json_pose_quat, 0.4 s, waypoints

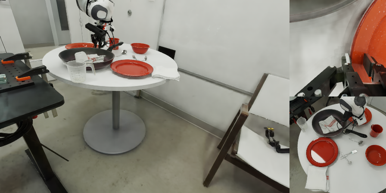R 670 215 27, -12 30 -95, -32 89 32, 27. Camera 29 -756 340, 69 50 -53, 64 -76 11
{"arm": {"position": [0.670, 0.215, 0.027], "rotation": [0.034, 0.171, -0.972, -0.160], "gripper": 0.027}}

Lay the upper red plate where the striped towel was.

{"arm": {"position": [0.670, 0.211, 0.027], "rotation": [0.032, 0.170, -0.973, -0.152], "gripper": 0.000}}
